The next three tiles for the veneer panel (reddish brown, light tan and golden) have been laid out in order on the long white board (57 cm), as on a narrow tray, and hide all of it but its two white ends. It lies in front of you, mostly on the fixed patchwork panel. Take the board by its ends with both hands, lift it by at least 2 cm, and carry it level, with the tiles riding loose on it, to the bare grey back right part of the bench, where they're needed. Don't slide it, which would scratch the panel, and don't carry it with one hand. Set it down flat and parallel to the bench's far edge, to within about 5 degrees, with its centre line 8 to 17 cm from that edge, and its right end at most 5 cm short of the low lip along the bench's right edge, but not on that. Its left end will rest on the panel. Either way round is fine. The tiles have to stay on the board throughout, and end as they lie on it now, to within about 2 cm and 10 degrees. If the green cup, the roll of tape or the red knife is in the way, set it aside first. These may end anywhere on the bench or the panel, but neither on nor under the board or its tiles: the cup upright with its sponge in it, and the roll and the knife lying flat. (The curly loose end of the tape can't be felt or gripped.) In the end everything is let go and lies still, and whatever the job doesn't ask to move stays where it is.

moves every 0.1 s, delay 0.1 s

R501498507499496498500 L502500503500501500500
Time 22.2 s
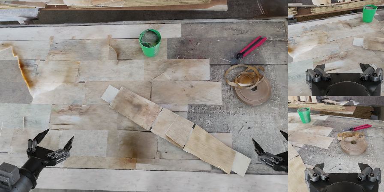C570 R581690282477559577596502527090e578648137 L417693287522560577596501472090e414642140

R502496513498492495500 L505500506500502500500
R503493522498488492500 L511499513499505501500
R504493527497485491500e572487535 L515499519499507501500e462500524
R505493530497484491500e577478542 L519497526500509501500e452500534
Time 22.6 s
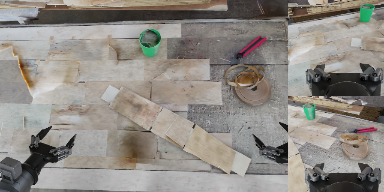C570 R581688289472563572592496539090e592648144 L420693291525561575594501467090e408643144

R506496528496485490500 L522500527499511501500
R504499517497491494500 L514499519499507501500
R503498518498491495500 L514499519499506501500
R503499523496487493500e547464543 L520499524499509501500e459492544
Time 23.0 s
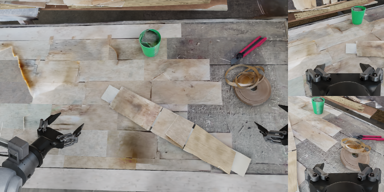C570 R581686299467569564582488556090e615640161 L426693300533563571590502456090e392644157

R504497519498491494500e539464534 L514498520500507501500e462483535
R505500517498491493500 L513501518499507502500
R503502520496487492500 L519501523498509501500
R504499518498490494500 L513498520500506501500e473483539
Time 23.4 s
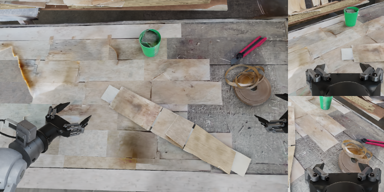C570 R581685307463574556570483569090e629627176 L433692309540564566584502446090e379641171

R505500517498491494500 L513499520500506501500e471474542
R503502521496487493500e521449549 L519502522498509502500
R505499518498491494500e515457538 L512500518499507501500
R508503517498492493500 L512499519499507501500e482470544
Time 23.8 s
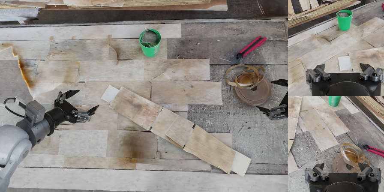C570 R581685315462579548556479580090e637612194 L440691318546565561578503438090e368633190

R504505520496487493500 L519500524499509501500e480459560
R506501518498491494500 L510500520500506503500
R508504517497492493500 L510502519499506502500
R504506520496487492500 L519500524498509501500e506517537
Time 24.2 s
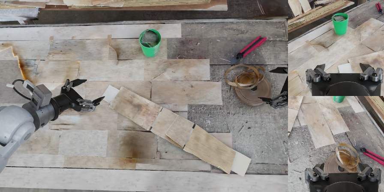C570 R582685322463584540543477587090e638595211 L446691326551566555571503430090e363624207

R505502518498490493500 L512497521500506501500e505511528
R507505517497492494500 L514497522500506501500
R505505521496487493500 L519499525499509501500
R504501519498491494500 L515496522500505499500
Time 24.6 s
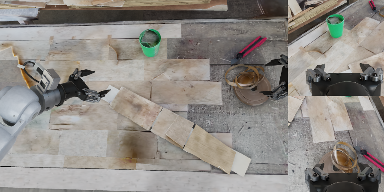C570 R582687329465589530525478594090e633583227 L452692334555569547563503422090e365631219

R506503518498492494500 L513497522500505500500e509506529
R505506520497487492500 L518499525499509501500e513506539
R504502519499490493500 L513497521500506501500
R505503517498491494500 L513498522499506501500
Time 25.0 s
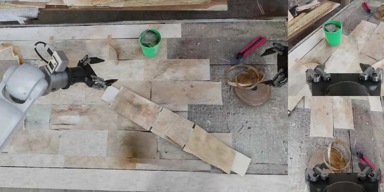C570 R583687337470592523508479597090e626577243 L458690343560569541555502416090e370637232

R504505518496487493500 L518500524498509502500
R503502517498491494500 L514497521500505500500
R505504519499492494500 L513497522500505500500e512495529
R505507522497488492500 L518500525499509501500e519493539
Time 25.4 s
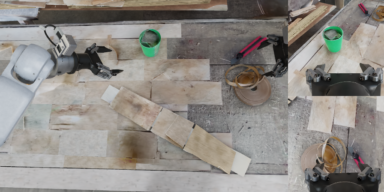C570 R584689344475595516492482598090e619575254 L464690351562570534546502411090e376639244

R502504519498491494500 L514498521499507501500
R504506522498491494488 L512499521499506501500
R507511527497487492488 L516499526499508502500
R502507523499491494491 L515498520500506501500
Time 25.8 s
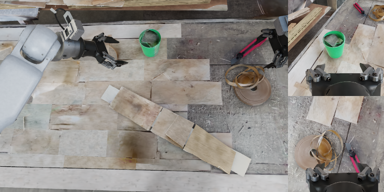C570 R584692352482598509475487596084e610576265 L470690359565572525536501407090e382638256

R505508522498491494488 L514499521499506501500
R508512525497487492490 L517502524498508501500
R504515531497485490484 L523503524499507501500
R506515527497486491489 L515509518500504501500
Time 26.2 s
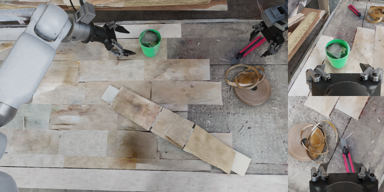C570 R585696361491600503457494590068e598582277 L478690368567573517525500403090e392636269

R504510518498491494493 L508508509
R504511512500496497495 L506507505
R504513509500497498500 L507507504
R501516507499497498500 L509508503
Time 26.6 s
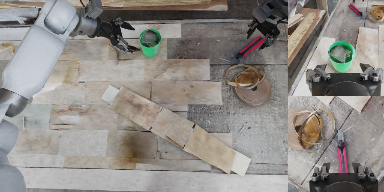C570 R586701368499600500446499584058e588590285 L482693372567573515523500403090e398636274

R500512506499497498500 L507507502
R501507504 L504505501
R501506502 L503504500
R501507500 L502504500
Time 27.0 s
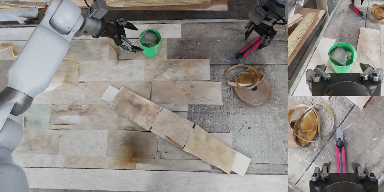C570 R586705370501600499443501582056e585595287 L484695372567573515522500403090e400637275

R499507500 L502504500e500496502
R499506501 L502504500e500496502
R499506501e502508499 L501503501
R499507501e503509499 L500502502
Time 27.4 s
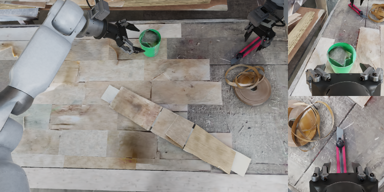C570 R586708370501600499443501582056e584597287 L485696372567573515522500402090e401636276

R499506500 L501501501
R502503500
R502500500
hold
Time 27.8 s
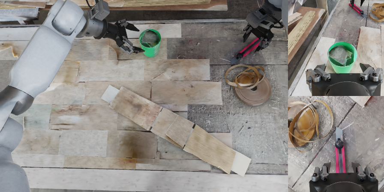C570 R586709370501600499443501582056e585599287 L485696373566573515522500403090e401636276

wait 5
R500501500 L506505501
R501503500 L511511502
R502505501 L515517501
R502507501 L515520501
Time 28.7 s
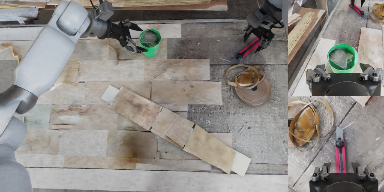C570 R586710370501600499443501582056e585600287 L489699373567573516522500403090e403637277

R500506502 L514519501
R499505502 L512517501
R498502502500500500460 L505510501499499500468
R498501501500500500460 L500505500499499500468
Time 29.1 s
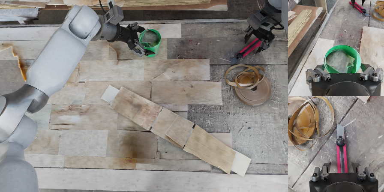C570 R588712370501600499444501583051e584602287 L494705374567573515522500402086e408640278

R497500501500499500464 L498502500500500500477
R498500501500500501481 L498502500500500501482
R498500501500500501481 L498502500500500501482
R498501501500499500481 L498502500500500501482
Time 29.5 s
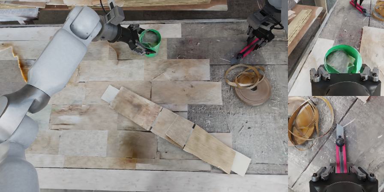C570 R587712370501600499444501583029e584602288 L495705374567573515522500403077e408640279

R498492500 L498492500
R499482500 L499483500
R501475501 L500476501
R502475501 L502473501
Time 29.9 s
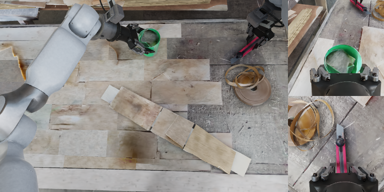C570 R586708370501600499443502582029e584600287 L494703374566574515523500403077e407639279

R500486501 L502481501
R501495501 L501490501
L501496500
L501496500
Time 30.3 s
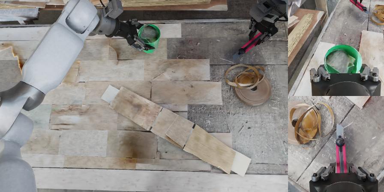C570 R586703371501600499443501582029e586596287 L494698374566574515522500403077e406637279

L501496500
L501496500
L501497500
L501498500
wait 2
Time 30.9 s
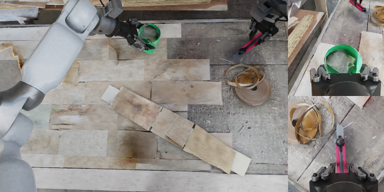C570 R587703371501600499443501582029e586595286 L494697374566574515522500403077e406637279

hold
R500491498 L497500500
R500483497 L494500500
R499482487501507500490 L485500500
R499487476501514500490 L479501499
R498494465500516501490 L472501499
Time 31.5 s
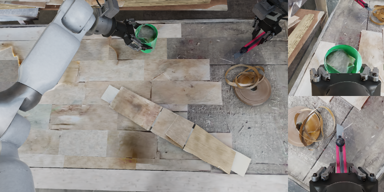C570 R588698367501600500450501586029e590590283 L490696374566573515522500403077e404636278

R496498462500516501490 L470502498
R496500473499510500490 L479502499
R496500473499510500490 L479503499
R497499469500515500490 L474503497
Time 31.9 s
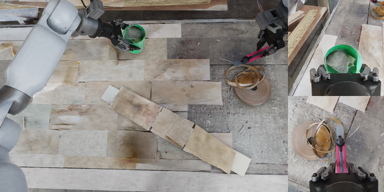C570 R588697355501600499469501595029e601581275 L480696373566573515522500402077e399635275

R500499474500511500490 L476503499
R497500474500510500490 L476503499
R497499469500514500490 L474502498
R499500474500510500490 L475503500
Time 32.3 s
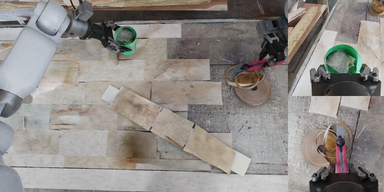C570 R589697344501600499488501599029e607577268 L471696372566573515522500402077e396634273

R498500474500510500490 L476503500
R498499469500515500490 L475503497
R500500474500511500490 L476503499
R498500474500508500490 L478503500
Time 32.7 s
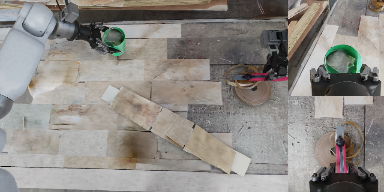C570 R590697332501600499507501600029e614575260 L461697372566573515522501402077e392633271

R499499469500510500490 L480502498
R499499464500511501490 L474502499
R498499464500511500490 L475502500
R498499463500511500490 L477502500
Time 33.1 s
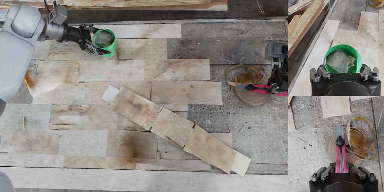C570 R590697320500600499522501598029e621574250 L452697371566573515522500402077e390632269

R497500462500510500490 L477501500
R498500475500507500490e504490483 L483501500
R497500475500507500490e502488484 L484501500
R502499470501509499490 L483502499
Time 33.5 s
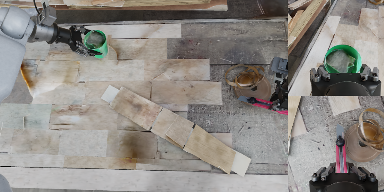C570 R590697307500600499536501593029e626573240 L445697371566573515522500402077e388631268

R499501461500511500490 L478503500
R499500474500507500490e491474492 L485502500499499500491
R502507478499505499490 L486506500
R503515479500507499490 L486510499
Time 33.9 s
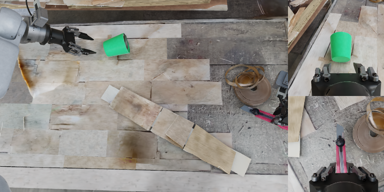C570 R591698296499600499547501588029e626567234 L438698370566573515522500403059e388630268

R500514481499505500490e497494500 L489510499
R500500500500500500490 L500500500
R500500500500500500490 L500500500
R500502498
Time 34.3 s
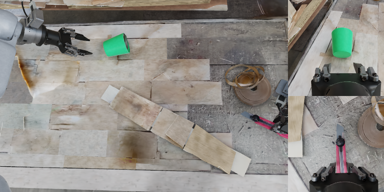C570 R591701292499600499552502586029e625565234 L435699371566573515523500403059e388630268

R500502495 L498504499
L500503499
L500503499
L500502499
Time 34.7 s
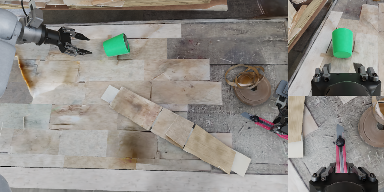C570 R591702291498600498552502585029e625566234 L435699371566573515523500403059e388630268

hold
hold
hold
R501504500 L500496500501500500531
R501508499 L500491500501500500531
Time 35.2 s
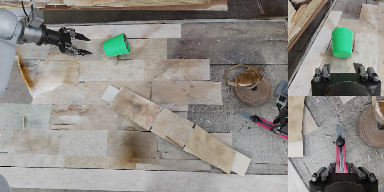C570 R591702291499600499552502585029e625566234 L435699371566573515523500403063e388630268

R501516498500500499490e491495517 L504492501500500504522
R501521498e488494524 L508495502499500508506
R503518496 L516495503498501513500
R502514496 L519495503497501517500
